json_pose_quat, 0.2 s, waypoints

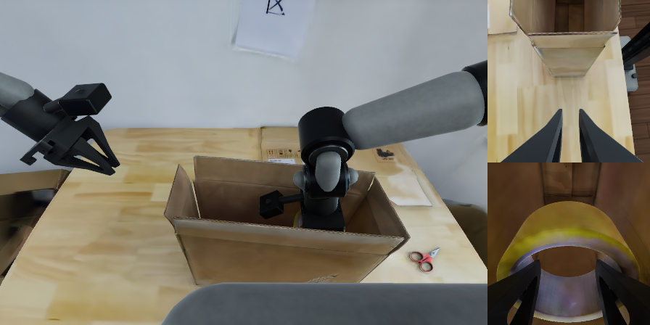R 304 -98 226, -6 -21 -98, 100 -9 -4, 49. L 331 276 381, -5 -57 -82, -100 9 0, 14. Base. Camera 66 62 671, 69 -1 -72, 0 -100 1
{"right": {"position": [0.304, -0.098, 0.226], "rotation": [0.056, 0.732, 0.672, -0.092], "gripper": 0.049}, "left": {"position": [0.331, 0.276, 0.381], "rotation": [0.221, 0.645, -0.703, 0.201], "gripper": 0.014}, "base": [0.000, 0.000, 0.000]}

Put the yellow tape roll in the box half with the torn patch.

{"right": {"position": [0.313, -0.097, 0.205], "rotation": [0.070, 0.734, 0.671, -0.081], "gripper": 0.068}, "left": {"gripper": 0.015}, "base": [0.000, 0.000, -0.001]}
